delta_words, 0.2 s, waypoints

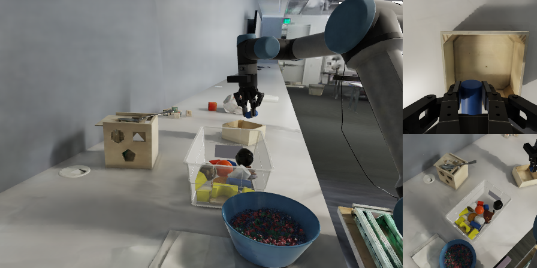R 207 234 1108, 13 99 -2, -75 11 65, 26. Camera 350, 1 29 96, 100 -5 0

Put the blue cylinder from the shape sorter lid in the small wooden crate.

R right 6 down 57 away 2 tipnear 3 ccw 1 tipright 5 close 26
